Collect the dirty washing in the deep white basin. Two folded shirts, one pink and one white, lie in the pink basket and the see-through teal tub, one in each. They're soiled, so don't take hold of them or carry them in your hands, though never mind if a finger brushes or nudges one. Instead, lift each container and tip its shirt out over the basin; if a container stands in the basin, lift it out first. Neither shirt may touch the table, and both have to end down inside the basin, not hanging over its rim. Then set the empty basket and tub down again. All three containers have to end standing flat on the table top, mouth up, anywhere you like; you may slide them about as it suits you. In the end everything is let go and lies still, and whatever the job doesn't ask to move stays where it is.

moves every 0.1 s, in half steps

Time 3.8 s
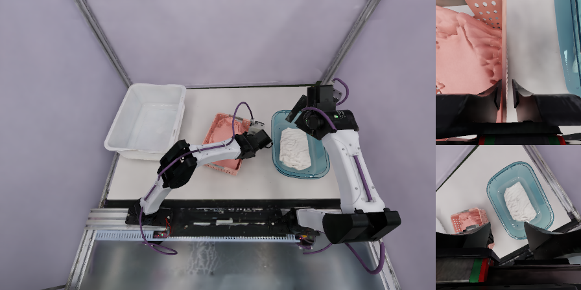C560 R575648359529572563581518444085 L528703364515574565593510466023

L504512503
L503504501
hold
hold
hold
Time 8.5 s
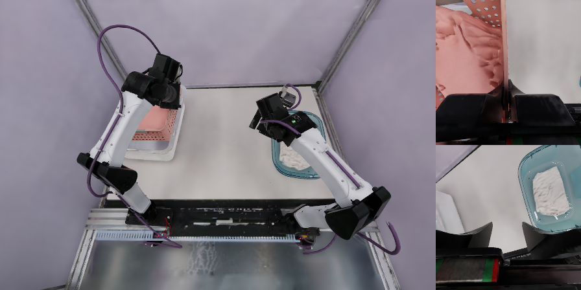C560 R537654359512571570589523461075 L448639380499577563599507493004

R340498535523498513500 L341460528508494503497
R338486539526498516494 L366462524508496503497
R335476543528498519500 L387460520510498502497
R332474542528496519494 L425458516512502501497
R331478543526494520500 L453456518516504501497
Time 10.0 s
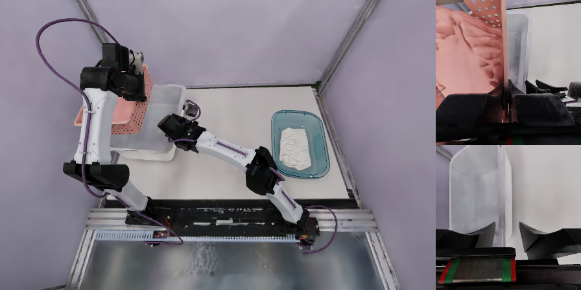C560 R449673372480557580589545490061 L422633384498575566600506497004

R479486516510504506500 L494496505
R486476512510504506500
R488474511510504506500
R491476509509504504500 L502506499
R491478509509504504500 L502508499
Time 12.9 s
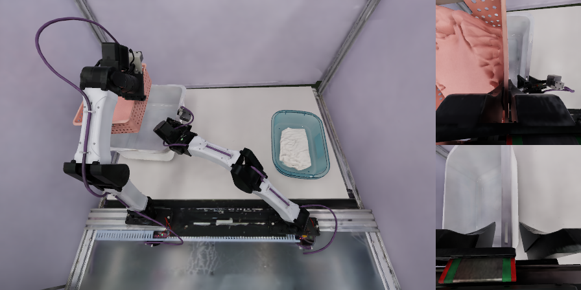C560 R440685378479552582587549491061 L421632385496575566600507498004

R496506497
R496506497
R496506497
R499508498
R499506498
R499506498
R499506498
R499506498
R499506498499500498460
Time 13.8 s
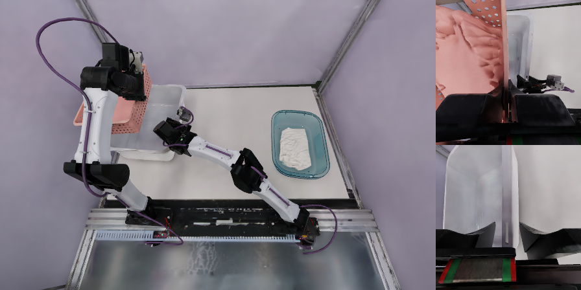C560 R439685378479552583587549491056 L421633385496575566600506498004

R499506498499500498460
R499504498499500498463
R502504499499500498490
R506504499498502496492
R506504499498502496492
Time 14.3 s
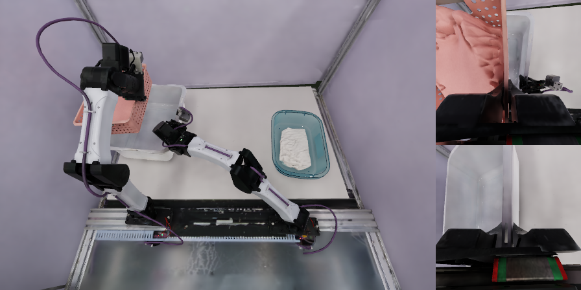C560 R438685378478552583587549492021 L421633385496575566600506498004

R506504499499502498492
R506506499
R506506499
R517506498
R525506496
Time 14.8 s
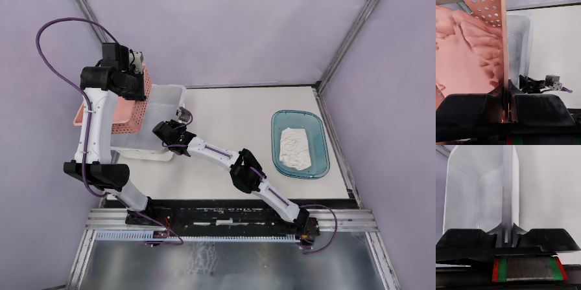C560 R438685378478552583587549492021 L421633385496575566600506498004

R546506492498500496490
R560504489
R593504483496496493490
R614500477498492492490
R639502477497492490490
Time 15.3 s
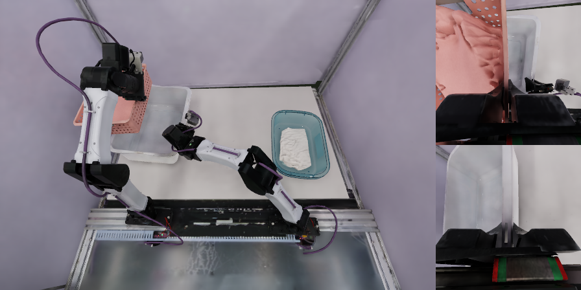C560 R449685373476551583585552492021 L421633385496575566600506498004

R649498484498492492490
R652500489499494494490
R652502489500496496490
R653500486500496496490
R651500483500494496490
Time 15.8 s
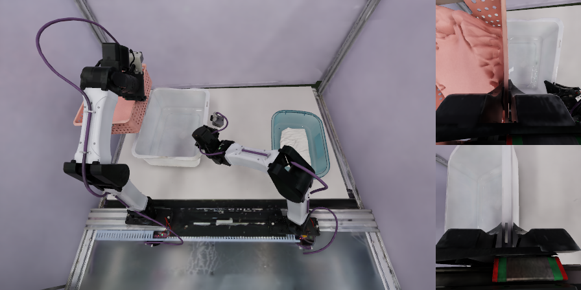C560 R476685369475552582586551494021 L421633385496575566600506498004

R650498481500494496490
R649498479500492496490
R646498478500492496490
R644496477502492495490
R634496476502492495490
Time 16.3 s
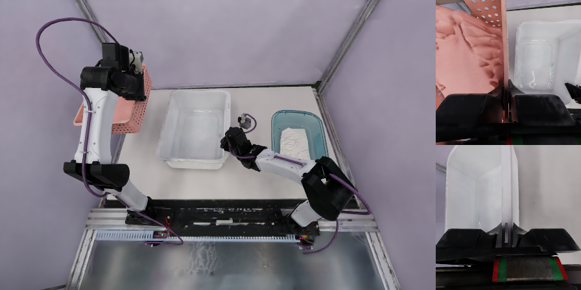C560 R503685365475553581586551494021 L421633385496575566600506498004

R625494476502490495490
R602494479503490496490
R583494482503490496490
R557494484503490496490
R543494487504490498490
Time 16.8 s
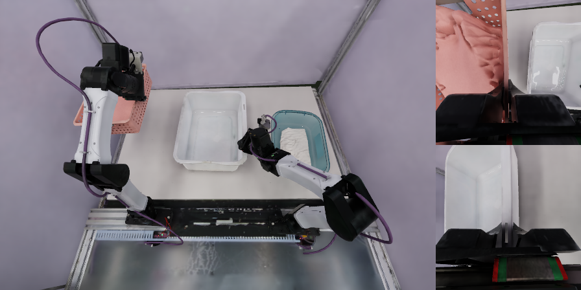C560 R520685363474554580586550494021 L421633385496575566600506498004

R534492487504490498490
R531492486505492497490
R523492488505494497490
R516492492505494497490
R511492494504496498490
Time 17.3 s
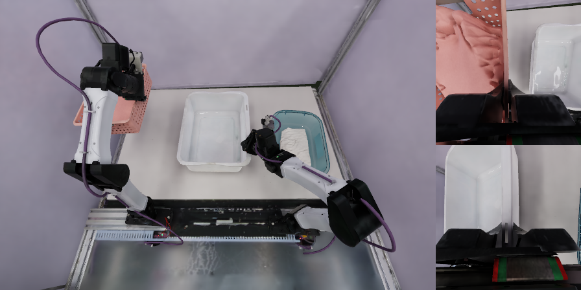C560 R524685361473554579586550496021 L421633385496575566600506498004

R509492495504496498490
R509492495504496498490
R509492495504496498490
R509492495504496498490
R505492497504496498490
R502492499504496498490
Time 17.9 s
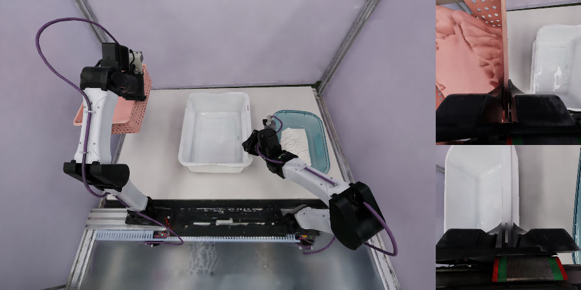C560 R525685360472554579587550496021 L421633385496575566600506498004

R499494503
R497494504
R497494504
R497496504
R497496504
R497496504
R497496504
R497496504
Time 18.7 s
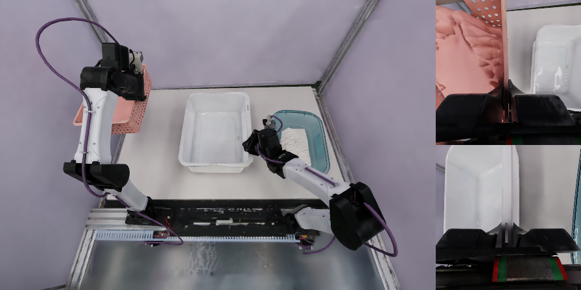C560 R525684360472554579587549497021 L421633385496575566600506498004

R497496504
R497496504503500501515
R497496504503500501515
R496496502502502504513
R496496502499504507500
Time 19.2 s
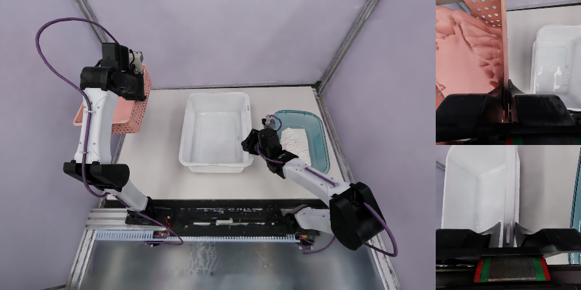C560 R525684361471553580588547501035 L421633385496575566600506498004

R498500501499506507500
R500502500497506506500
R499502498497504506500
R501504497497504504517 L516498501501500497497
R501504497496502502517 L530496500501500493497
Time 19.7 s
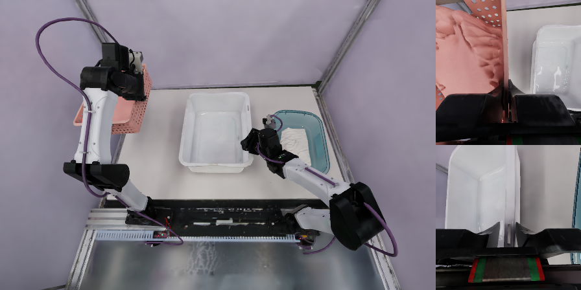C560 R525683361472552580587549499045 L421633385496575566600506499004

R508494494498500501513 L572490501501500479497
R517480494 L613486500502500470497
R533446485 L657478502502500456497
R548418475 L682474507502500447497
R581406478492500484500 L689478513499496442497
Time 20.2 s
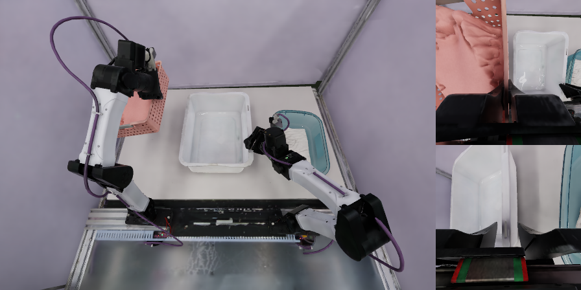C560 R531677360474552582586551496052 L443628383512572568599487497004

R604398484486498469500 L693488515497494438497
R617444496476498449492 L693490515496494435497
R619500495464496435492 L697482520497492429497
R605552495456494428484 L697472524501492423497
R601576499453494427490 L699470528503492419497
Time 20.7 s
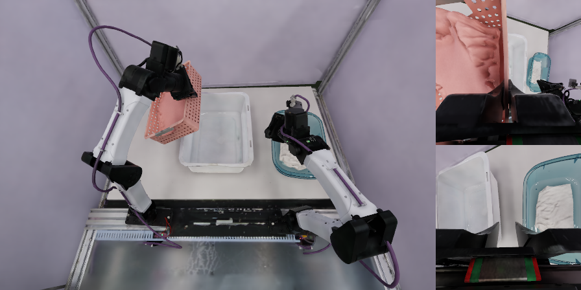C560 R551666363492563577596527488039 L476626381535566567589454499004

R591564502462494434489 L687472527503494415497
R582542507471494443500 L673474525504496412497
R563518508481494456500 L646460521507496409497
R545506508487494466500 L624434513514496405497
R530498505491496478500 L590404508522496399497
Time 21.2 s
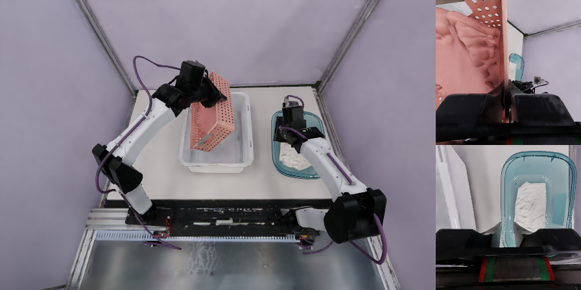C560 R563675364510573567599498487031 L502635384553552566564424508004

R518494504494496485500 L569384503527496396497
R513492504494498489500 L546380498529498395497
R511492503496498493500 L532382497531502394497
R508492503496498493500 L512388496532504396497
R506492503497498495500 L492392493532504396497
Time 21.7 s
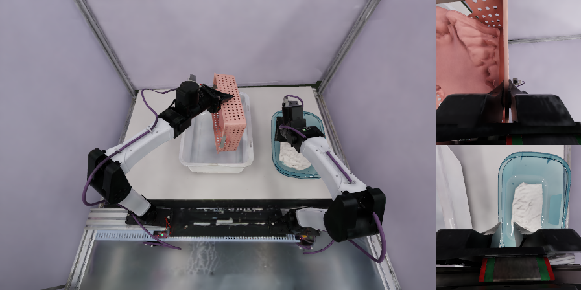C560 R564675364512574566599495488031 L506634385565520573523403506004

R506494503497498495500 L463390494536502396497
R503498501 L443386489540502394497
R504502498 L429384485545504396497
L421384478548504396497
L428392474547506408497
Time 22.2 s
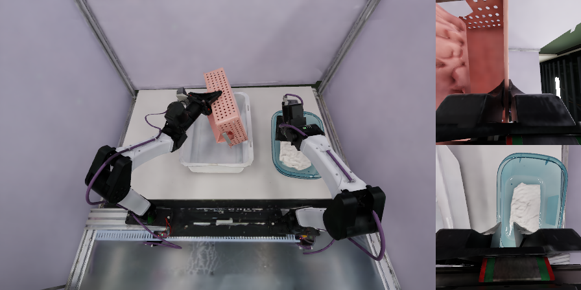C560 R565674364513574566599492489031 L495628387559480578475403494004

L438424476542508420497
L454458481530508440497
L468478485520508456497
L482486487512508471497
L488488490508506480497
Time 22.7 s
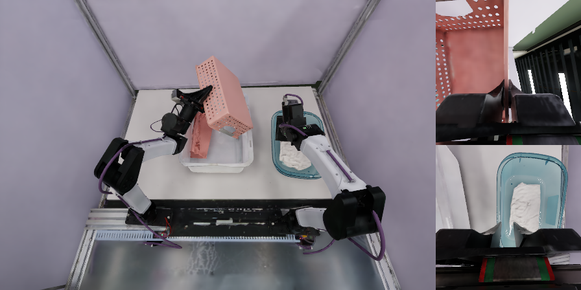C560 R565674364513574565599492489031 L488621385551453572450416481004

L495500496503506487497
L499512503499504494497
L503518505497504495497
L504520507495504496497
L504520507496504497497
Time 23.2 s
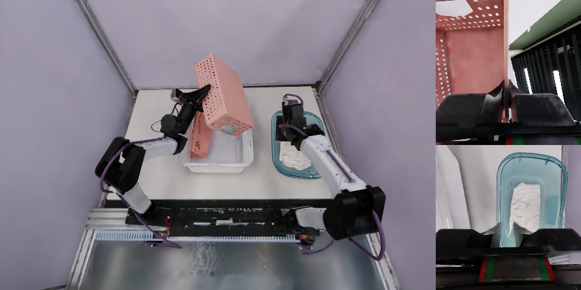C560 R565674364513574565599492489031 L487619384550448570445419479004

L504518507
L501508502
hold
L501496497
L501496497
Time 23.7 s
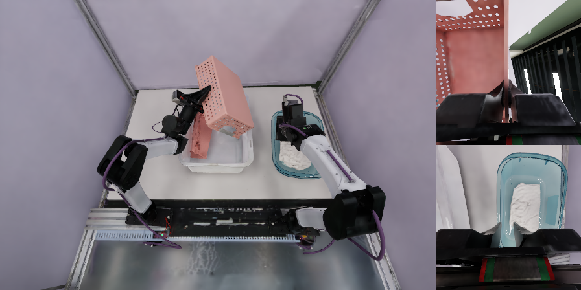C560 R565674364513574565599492489031 L487621385550449570445419481004

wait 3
L497498499498500505497
L490496498497498511497
L477492499491498527497
L464486496487498540497
L452474489486500557497
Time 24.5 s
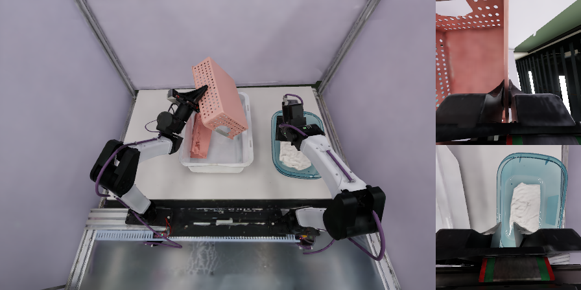C560 R565674364513574565599492489031 L482620386553457574453413484004

L448476486485502566497
L454496490479504576497
L461512498474506581497
L462522497473508582497
L459530490472510584497
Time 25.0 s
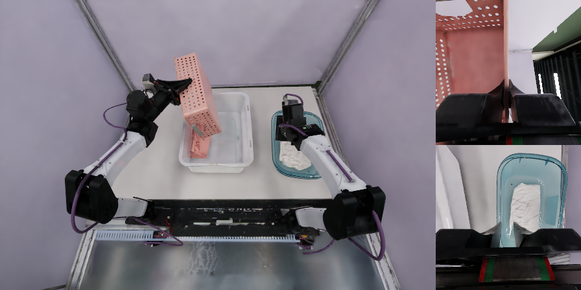C560 R565674364513574566599492489031 L469614386561486578489401490004

L455538483472512584497
L451540476474514585497
L449548470476516584497
L449560470476516584497
L449584475473516584497
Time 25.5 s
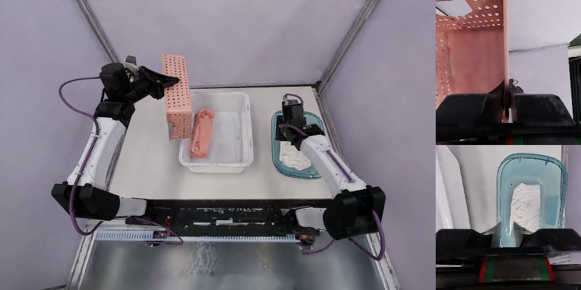C560 R565674364513574566599492489031 L457614387560521577534406499004

L446604474472516584497
L442618471474516585497
L438620471479514585497
L436626472486512586497
L433628476490512584497
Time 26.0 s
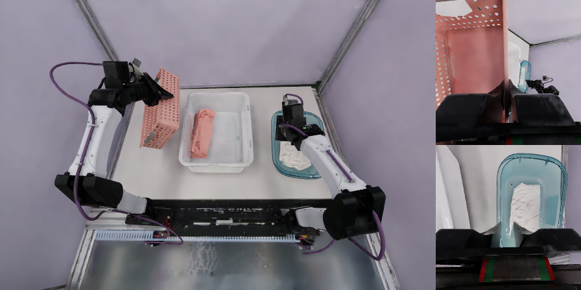C560 R565674364513574566599492489031 L448632385546554570572431506004

R494502501 L433640479493512587497
R488504502499500498500 L435660479493512587497
R472512503499500494500 L437674479493512587497
R461520507498500492500 L439660482500514583497
R454530508497500490500 L440642493509514579497
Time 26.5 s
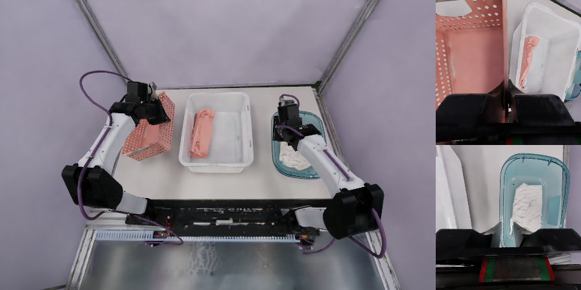C560 R562675365514574566599491489031 L438663381522576561594466507004

R463536508499502489500 L441632504516512575497
R480530506499506489500 L446624510518510565497
R490526503500506491500 L454618515518510556497
R499524498498506492500 L465592520518508543497
R502522495497504495500 L474576525515506533497
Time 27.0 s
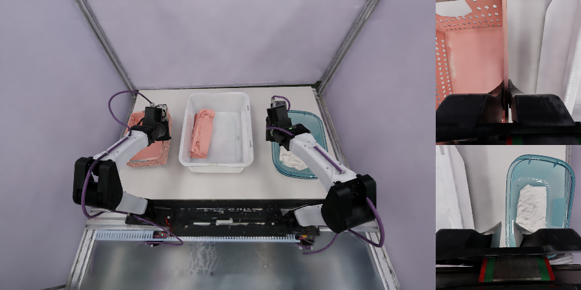C560 R557677367516573567599488489031 L430693378500578563600500501004

R503522492495502496500 L485556523512506523497
R502522490495502496500 L490544516508506516497
R502522490495502494500 L495532512506504512497
R502522490493502495500 L495528507504504512497
R500520491494500497500 L495522503499504512497
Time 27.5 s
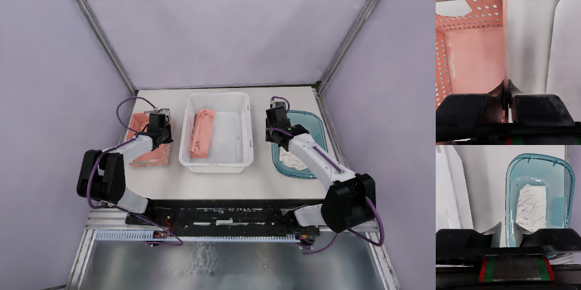C560 R557679366518573566598487488031 L429701381497574567600504501004

R501514493 L496518497497504513497
R502508495 L497512495497506511497
L498512492496506509497
L499514489494506510497
L499514489493506508497
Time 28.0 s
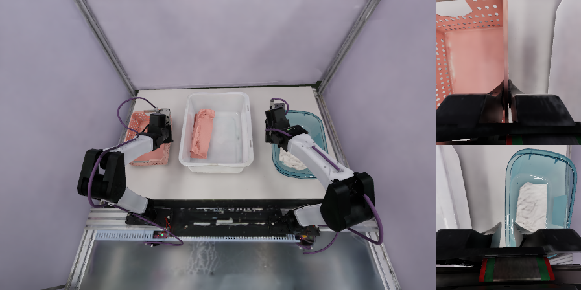C560 R557680366518574565598486488031 L428701382496573568600506500004

L499514489493504508497
L497512490494502505497
L495508491496502505497
L496506493
L496504493
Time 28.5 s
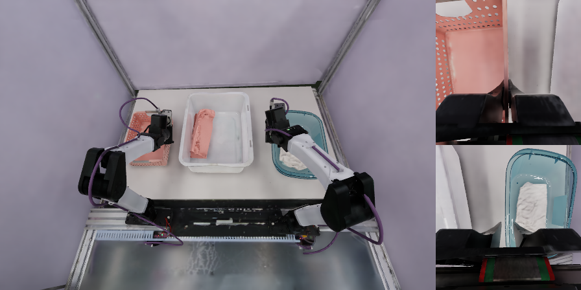C560 R557680366518574565598486488031 L429702381495574567600508498004

L497502495
L498502496
hold
hold
hold
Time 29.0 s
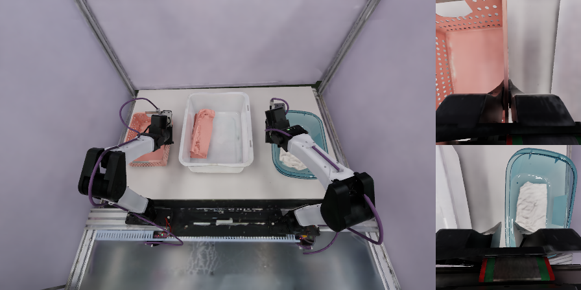C560 R557680366519574565598486488031 L428703381495575566600509498004

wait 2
R500514504 L500498500500498500514
R500528509502502499500 L500500500500498500508
R506562515 L500500500500498500516
R510592520 L503500501501500497507
R513594520 L504500500501500497515
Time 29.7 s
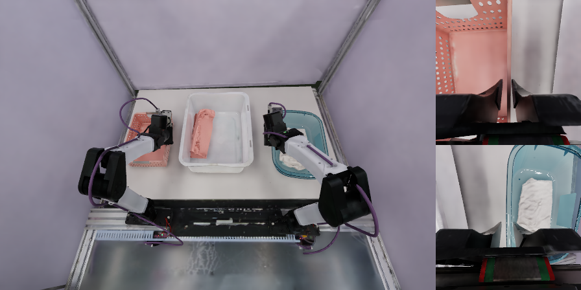C560 R557690366519576562598484489031 L428703381493574566599510499022

R508574525 L504498500501502497509
R507546530511500503500 L506488499501502497506
R503530532513500504500 L507480496
R504528525511500503500 L509448491
R503532519506500503500 L512414485
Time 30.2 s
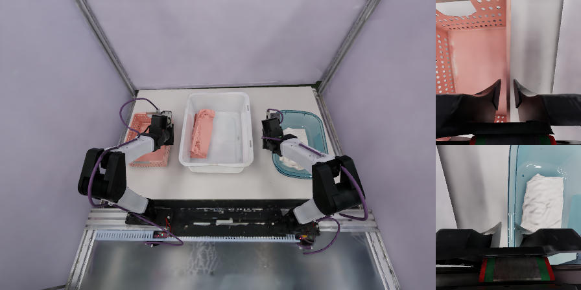C560 R558700368520575563598484488031 L428702379493576565599510498029

R504522512 L513376482
R503514510 L515348485505500497500
R503508505 L511362483
R502506504 L507390474
R502506504 L500434470493494499500
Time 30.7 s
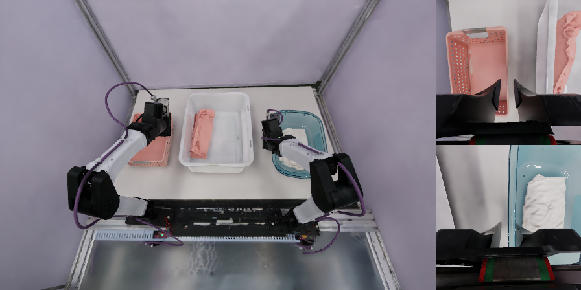C560 R558701369520574564598485487031 L431679378496572569599509496029

R502508504 L497458472490494498500
R501506502 L496472479495494498500
R501504502 L496472488
L498472496
L498470501505496497500
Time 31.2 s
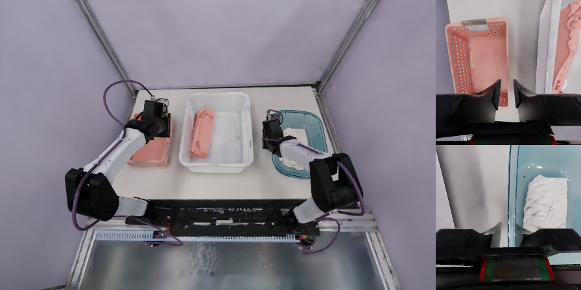C560 R558702370519574565598486488031 L431678375494576564599510497029

L500468504505496497500
L500468504507496496500
L501470506507498496500
L499480503505498497500
L501492502
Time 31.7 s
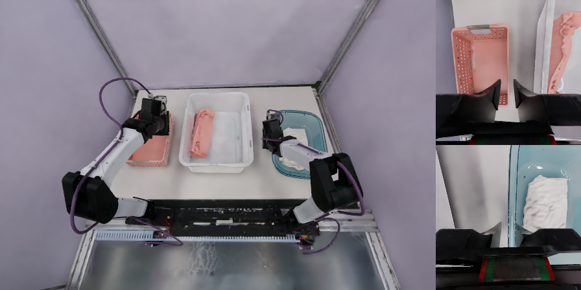C560 R558702370519574565598486488031 L431674375495574567600509498029

hold
L500504500
L500504500
L500504500
L499504503
L499504503
L501504502
L501504502
L501504502
L501504502
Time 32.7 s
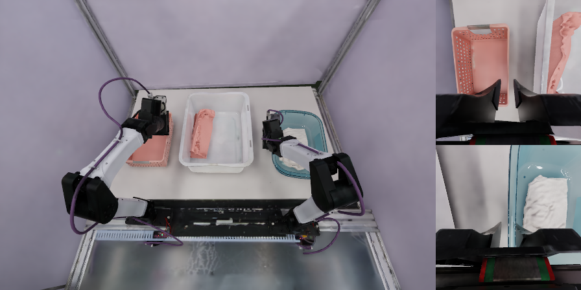C560 R558702370519574565598486488031 L431674375495574567600509499029

R501502497499500498469
R501500497499500498469
R499502498500498500480
R499502498500498500489
R499502498500498500489
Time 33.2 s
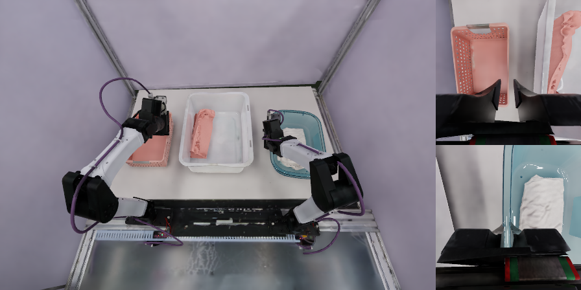C560 R559702370519573565598486487012 L431674375495575566600509498029

R496502497500498500489
R496490497
R499478498
R499460498
R499440498
R488406499501498502490
R480372506505498504490
R468350517513498507490
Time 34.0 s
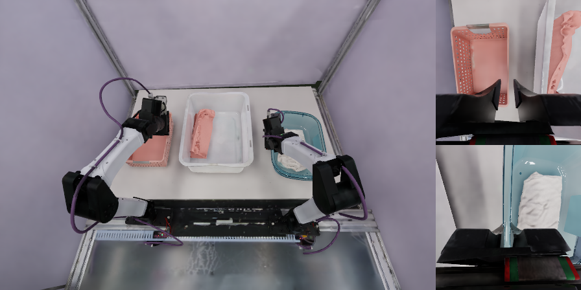C560 R558698367518579559598485490012 L431674375495575566600509498029

R462340522521498510490
R465360520522498509490
R475386517522502507490
R490410519520504503490
R499418523521506501490
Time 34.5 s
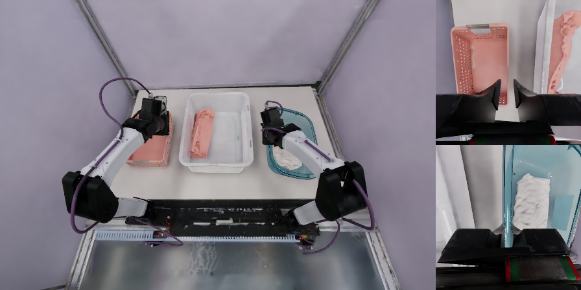C560 R553688365513580558599489492011 L431674375495575566600509498029

R500416531525504501490
R499414537528504501490
R500416538528504501490
R500416538528504501490
R499420537528504501490
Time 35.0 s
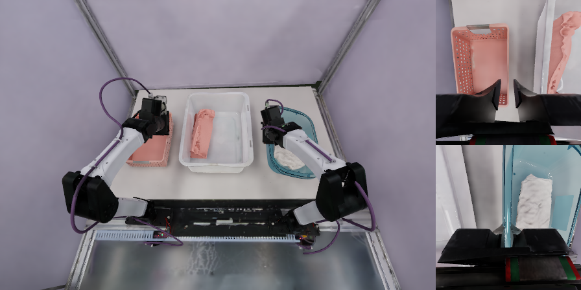C560 R552684366513579560599490492011 L431674375495574567600509498029

R502434530524504499490
R506460520516504496490
R506486512509504495490
R506504508
R503508505
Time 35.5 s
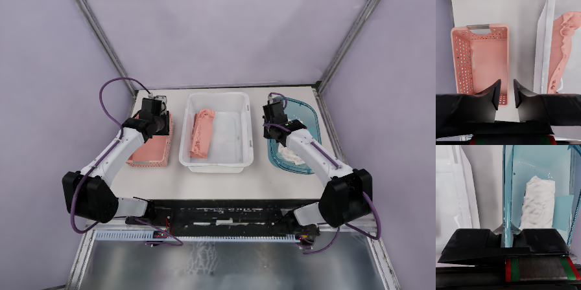C560 R553676369514573566599491489011 L431674375495574567600509498029

R500508504
R499510503
R498512501
R499512498
R500512496
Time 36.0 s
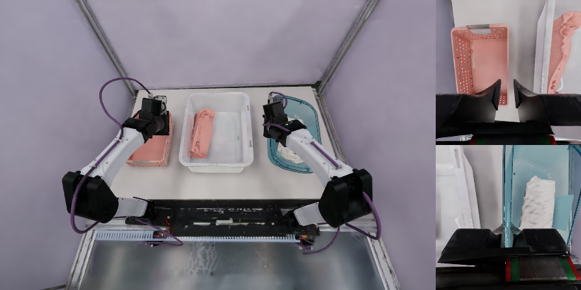C560 R552675370514572568599491489011 L431674375495574567600509498029

R500514496
R500514496
R500514496
R502512495
R502508495
R503506496
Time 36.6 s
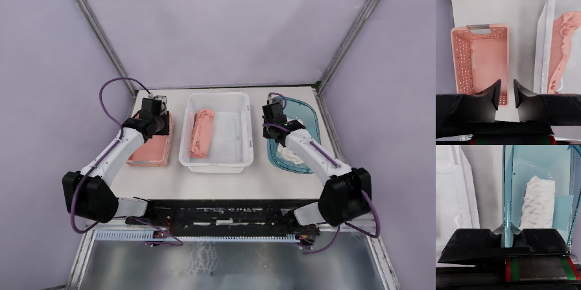C560 R552677370514573567599491489011 L431674375495574567600509498029

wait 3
R494488497498498501490
R487476496499496503490
R465438489501492506490
R444402484503488510490
R419356483508484516490
R405330482514482522490
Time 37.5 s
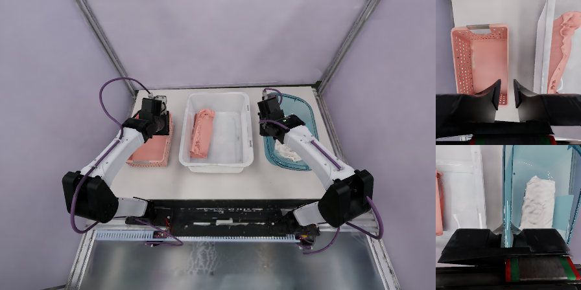C560 R547670368510573567599491495011 L431674375495574567600509498029

R396330473511482526490
R390344462505482527490
R383364457500484530490
R375382459495484530490
R369396460495482534490
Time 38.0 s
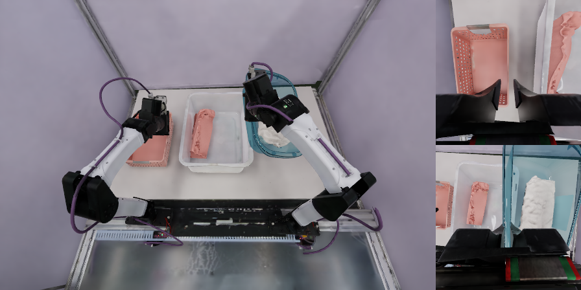C560 R522636366490565575599506508011 L431674375495574567600509498029

R364398463494482537490
R355406467497482547490
R345410470496480554490
R342430478493480565490
R340440486489478574490
